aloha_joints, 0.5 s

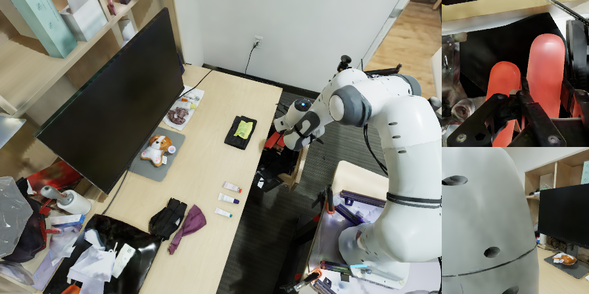R joints -48 62 -3 -107 -20 178 -115, 385 -460 -161, 5 -18 -98, -100 6 -6, 38. Camera 365 322 921, 24 -45 -86, -88 -47 0
[-0.837, 1.074, -0.055, -1.862, -0.341, 3.101, -2.010, 0.43]

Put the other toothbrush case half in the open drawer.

[-0.836, 1.072, -0.053, -1.862, -0.341, 3.091, -2.002, 0.00]
